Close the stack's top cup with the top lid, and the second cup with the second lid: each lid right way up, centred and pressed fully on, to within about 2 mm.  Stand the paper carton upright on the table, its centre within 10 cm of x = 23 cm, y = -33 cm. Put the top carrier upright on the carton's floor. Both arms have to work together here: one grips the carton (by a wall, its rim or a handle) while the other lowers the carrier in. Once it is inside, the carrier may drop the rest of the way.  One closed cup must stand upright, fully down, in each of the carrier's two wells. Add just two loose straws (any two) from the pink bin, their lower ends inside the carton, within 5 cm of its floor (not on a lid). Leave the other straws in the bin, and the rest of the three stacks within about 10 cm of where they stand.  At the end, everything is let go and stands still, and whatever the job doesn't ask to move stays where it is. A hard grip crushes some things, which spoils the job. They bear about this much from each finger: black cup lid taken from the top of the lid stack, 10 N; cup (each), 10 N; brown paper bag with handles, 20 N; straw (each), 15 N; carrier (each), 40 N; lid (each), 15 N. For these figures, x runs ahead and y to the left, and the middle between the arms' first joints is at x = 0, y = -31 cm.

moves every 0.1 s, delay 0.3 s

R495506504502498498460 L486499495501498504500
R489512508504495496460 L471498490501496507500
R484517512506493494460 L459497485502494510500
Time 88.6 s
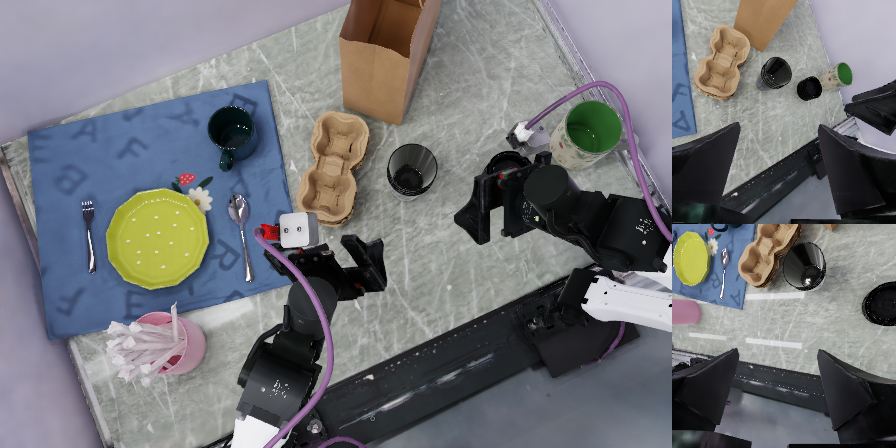C577 R550750313445569547583539540087 L501741298523543587587450501088

R480520515508491493472 L452495482503493512500
R478518517510490493477 L453496480503494514500
R477515517511490494488 L454499481501494515500
R476515518512490495500 L454502482500495515500
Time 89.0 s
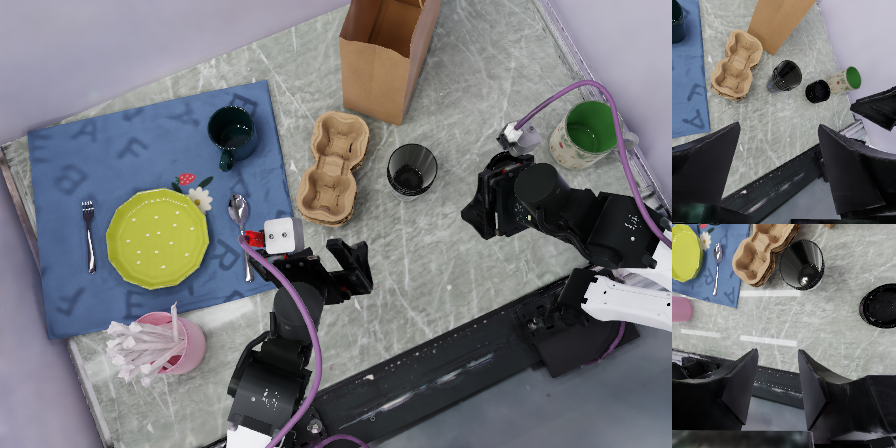C577 R548754314447571546583535543040 L493740296517543589588454505088

R475516518512489494500 L454503483500495515500
R477515518511490495500 L460502484500496514500
R476515518512490495500 L462500483501497514500
R475516519512489494500 L462499484501498514500
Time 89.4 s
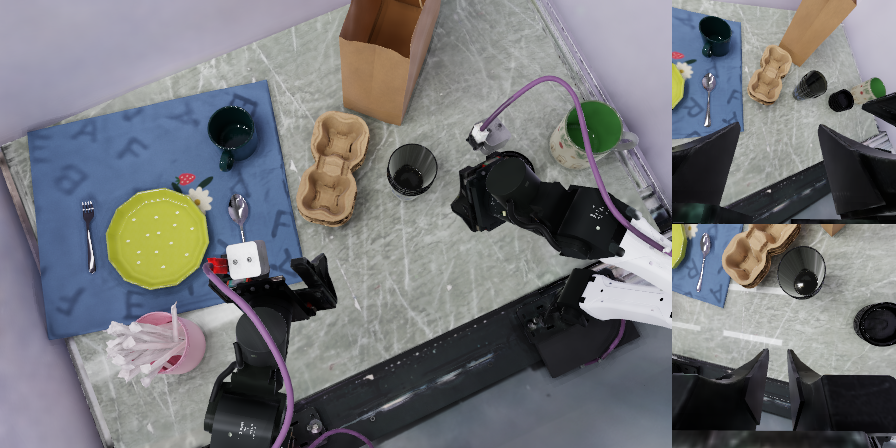C577 R544760317448573545582527551022 L480738291506541591592462511088

R478514517512490495500 L466500486500498512500
R476515518512490494500 L466500486500499513500
R476517518512489494500 L467499486500500513500
R478514516511490495500 L471499487501500512500
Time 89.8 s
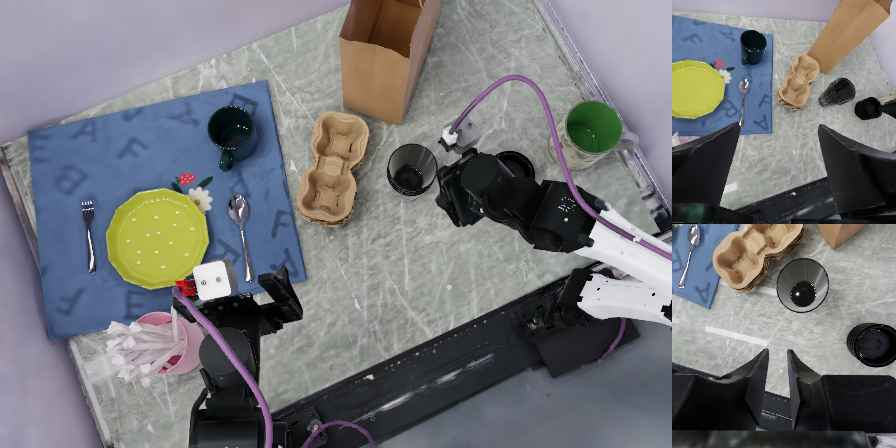C577 R538767322450574545578516560022 L464738285491540591594474520088

R477516517511490494500 L468499488501499512500
R478515516511490495500 L472499489501501512500
R478514516511491495500 L473496490501501511500
R483510512509493497500 L482496494501502509500
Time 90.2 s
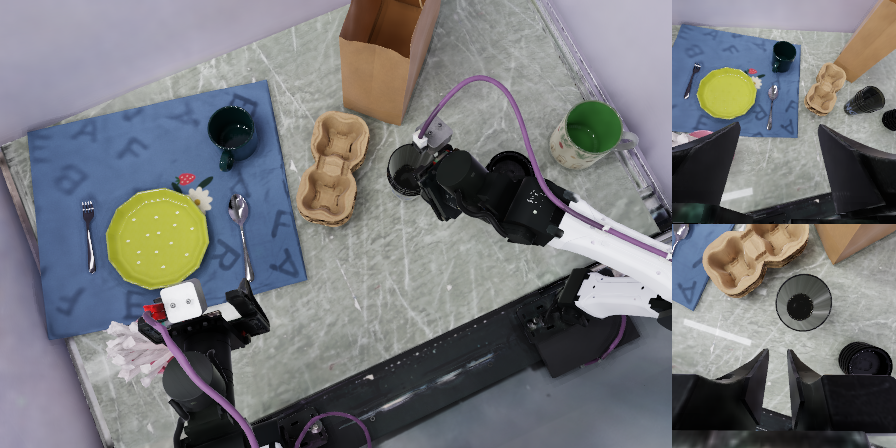C577 R532773326451574546573506568022 L452737280480537591595483527088

R485507510509494498500 L488495497502504508500
R487505509508494498500 L490495498502504508500
R487506509507495498500 L488495497502503508500
R488507509506495498500 L487494497502502507500
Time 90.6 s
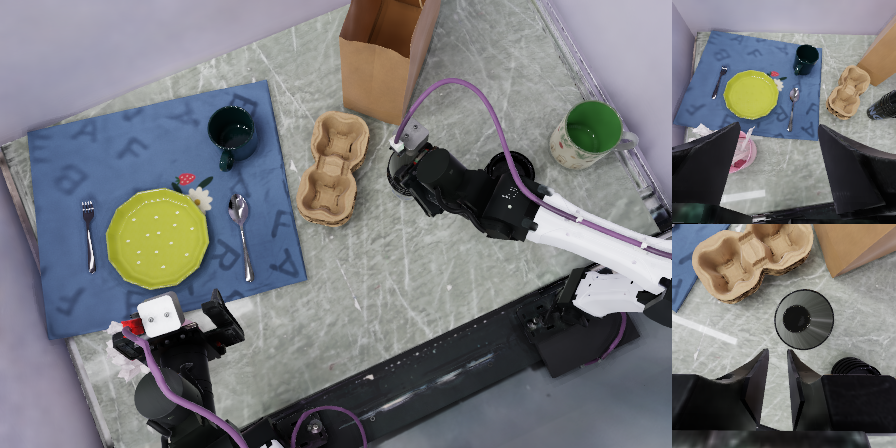C577 R528777329452574547568498573022 L443737276473536589594490532088

R490506507506496498500 L490493499503503507500
R490503506506496499500 L491493500503502506500
R491503506505497499500 L492493501503502506500
R491505506505497499500 L492493501503502506500
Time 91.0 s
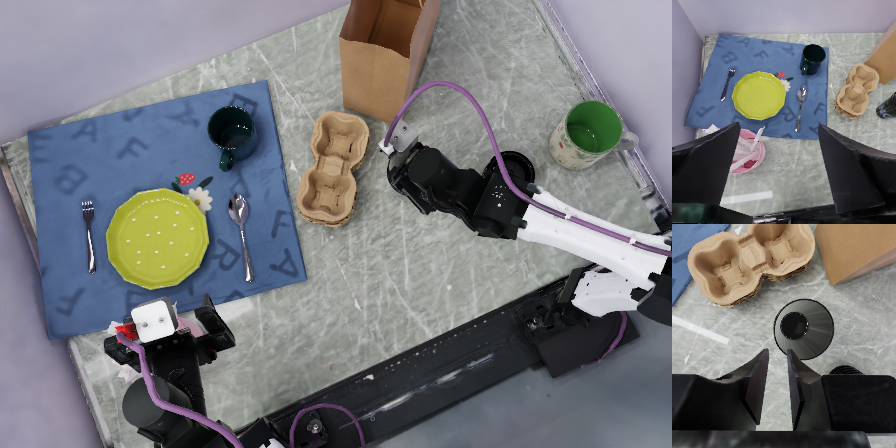C577 R525780331452574547565493576022 L439737275472535589595495532088

R491506506505497499500 L491493501503501506500
R492503505504497499500 L493493502502502506500
R494502503504498500500 L496493503502502505500
R495501502503499500500 L497493503502502504500
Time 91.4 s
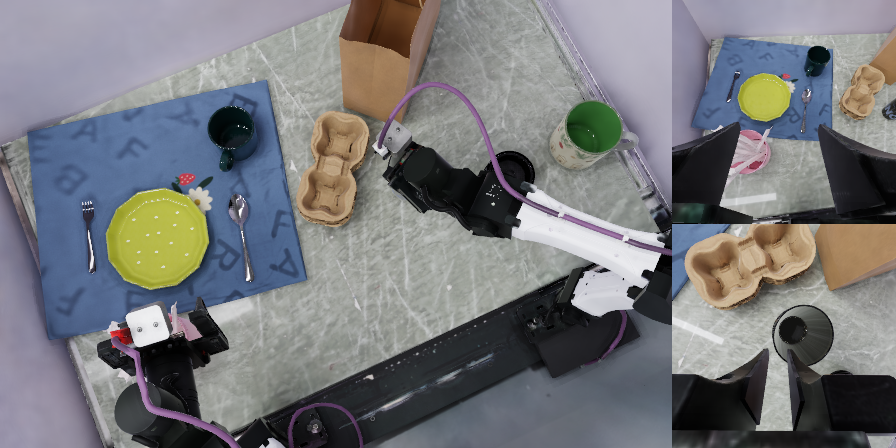C577 R524781332452573548563490577022 L437737274470534589594497533088

R495499502503499501500 L497493503502502504500
R496500502503499501500 L497493503502502504500
R496500502503499501500 L497494503502502503500
R496500501 L498494503502501503500
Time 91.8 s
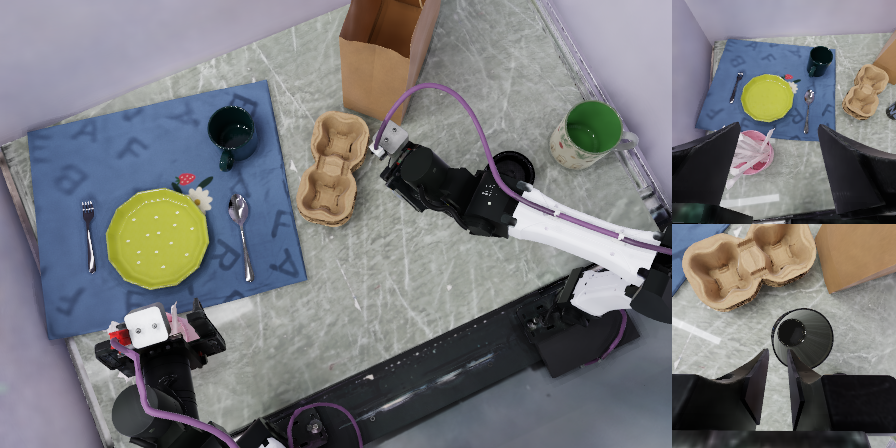C577 R523782332452573548562489578022 L436737273470533589595498532088

R497500501 L498495502
L499496502
L500498501
hold
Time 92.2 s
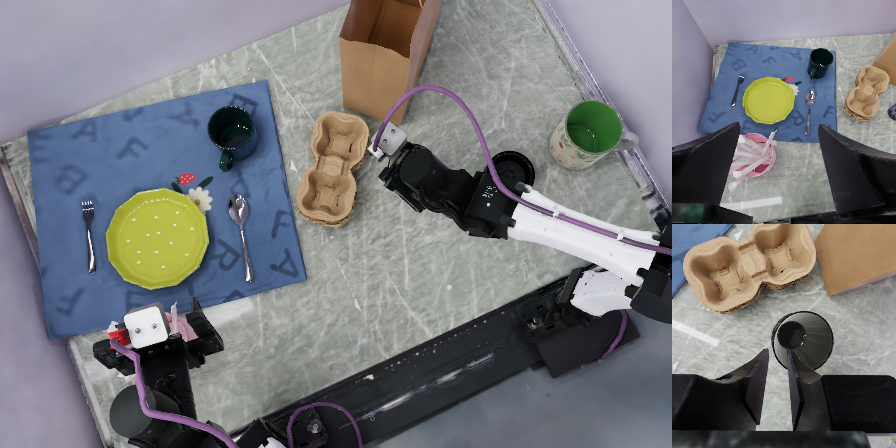C577 R523781333451572549561488578022 L436736274470532590595500531088

R501502500
R501502500
hold
hold
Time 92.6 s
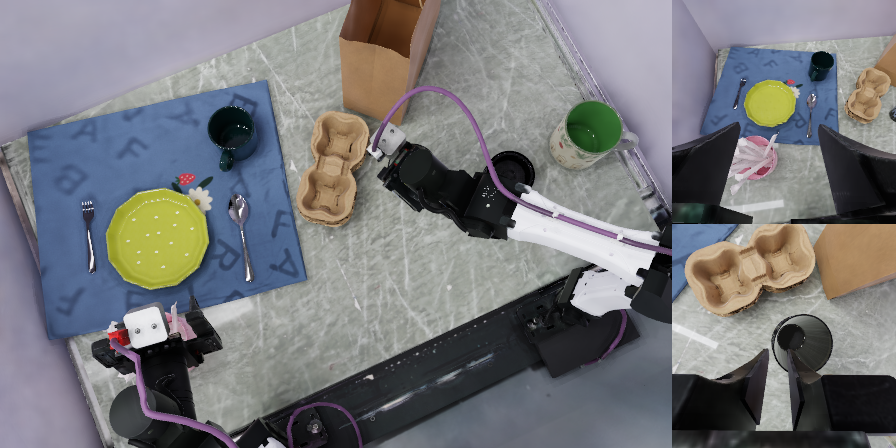C577 R522781333451571550561487578022 L435735274470530590595501531088

hold
R500510499
R499517499
R498522498
R495518499
R494512500
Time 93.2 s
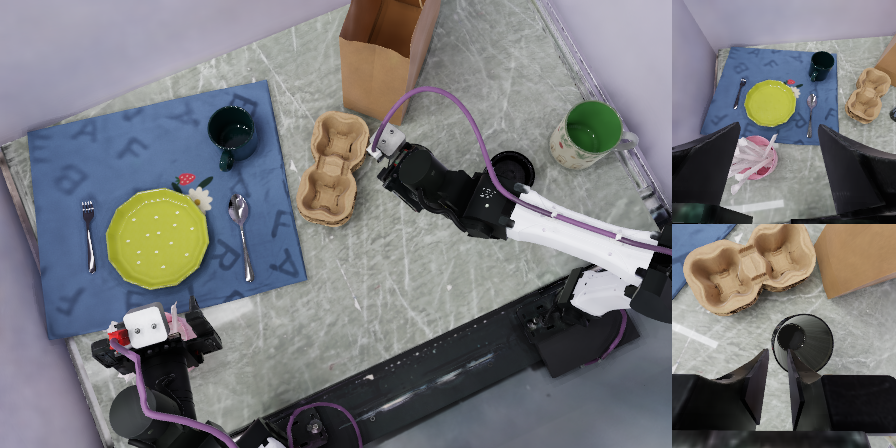C577 R522782333451571550561487578022 L435735274470530590595501531088

R494508501
R495506502
R495505502
R496506502
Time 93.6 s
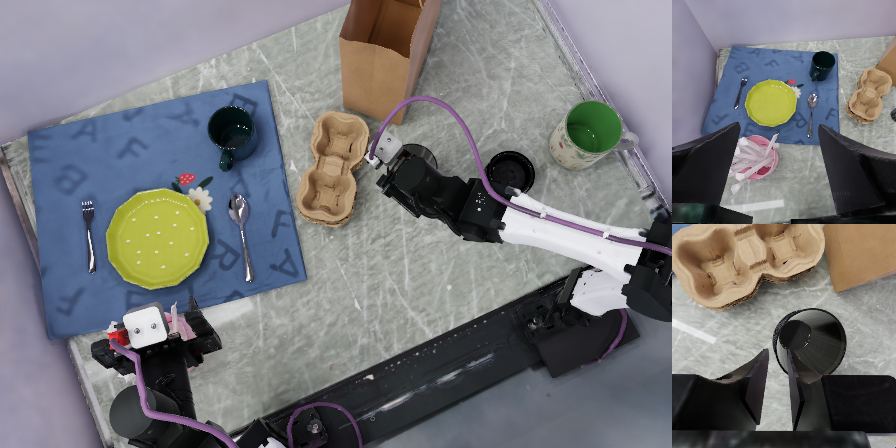C577 R523790332453573549560486579022 L435735274469531590595501532088

R497506502
R498505501
R498502501
R497499501
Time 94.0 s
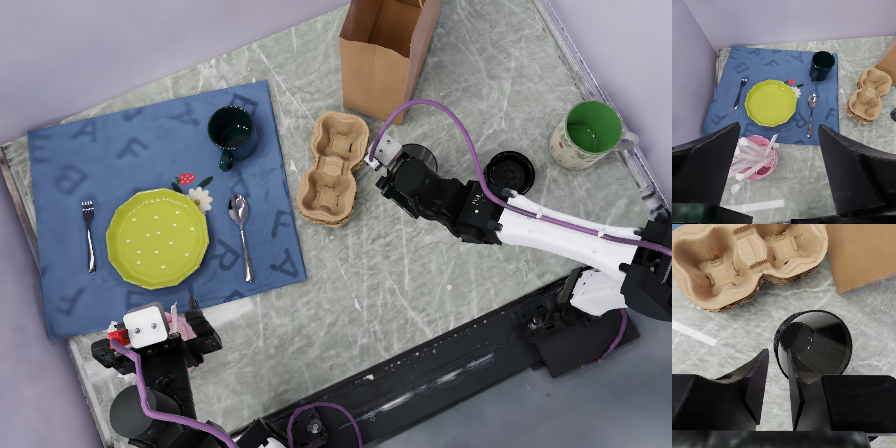C577 R522792332452573549560487579022 L435735274470531590595501532088

R497498501
R498498501
R498498501
R499498501
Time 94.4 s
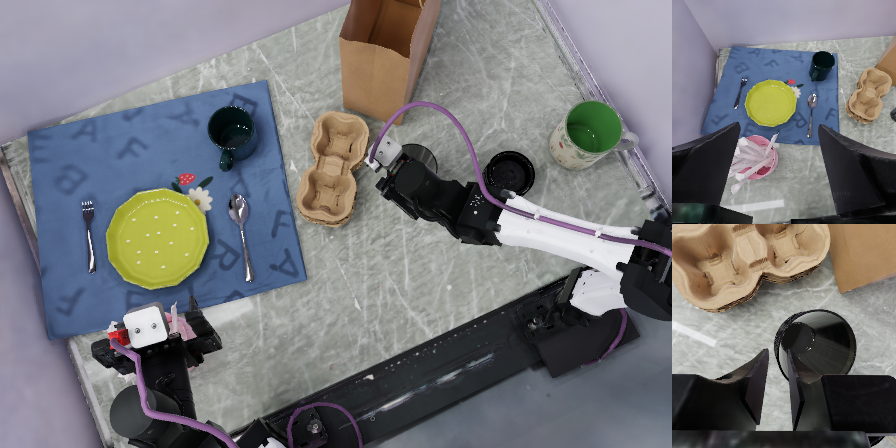C577 R522794332452572549560487579022 L435735274470531590595501532088

hold
hold
R499499500500500500483
R499499501500500500483
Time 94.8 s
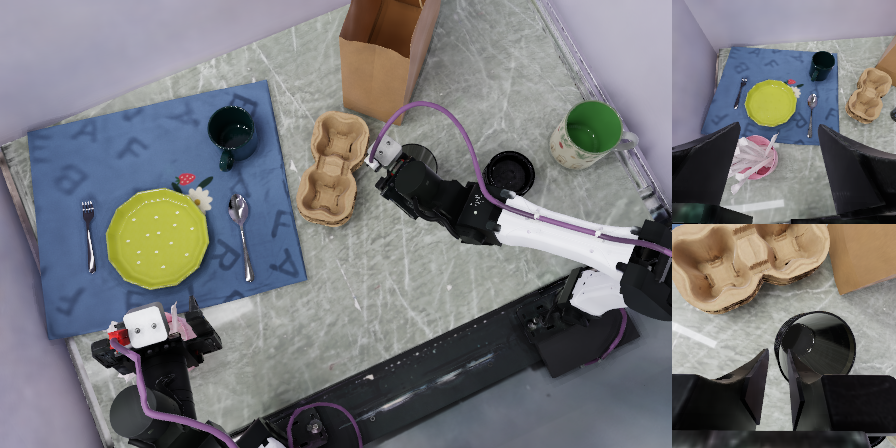C577 R522794333451572550561487579022 L435735274470531590595501532088

R500499501500500500489
hold
hold
hold
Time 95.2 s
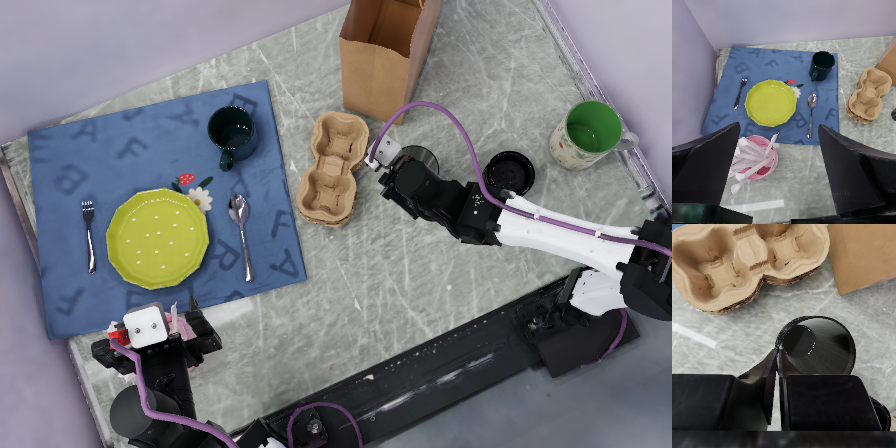C577 R522794333451572550561487578004 L435735274470531590595501532088

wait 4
R499475499
R499451499
R498429499
R501421497
R499446483498497497500
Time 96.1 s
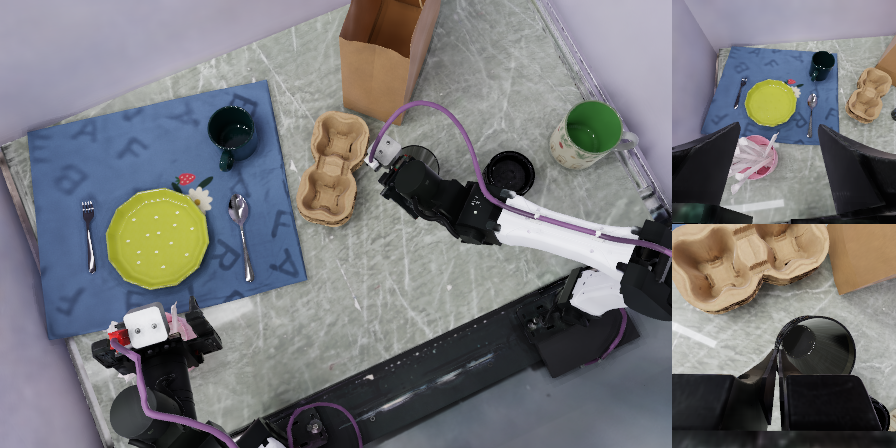C577 R522791333451572550561487578004 L435735274470531590595501532088

R495472470497494494500
R489496461496492492500
R483510458496492491500
R480511462497493494500
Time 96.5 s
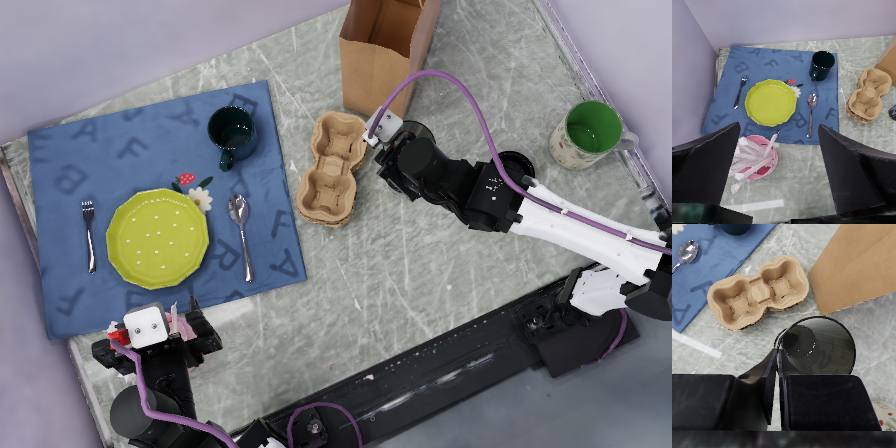C577 R517768334446566552561488578004 L435735274470531590595501532088

R477509464499494497500
R483505473499496499500
R481503474500496500500
R478501473500496501500
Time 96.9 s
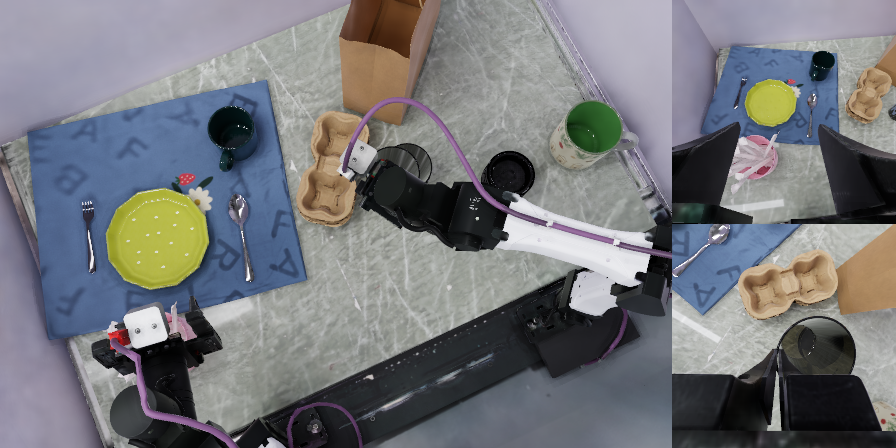C577 R511767322445571544551487585004 L435735274470531590595501532088

R473501468501495501500
R477501472500496501500
R477502473500496501500
R476501474500496502500
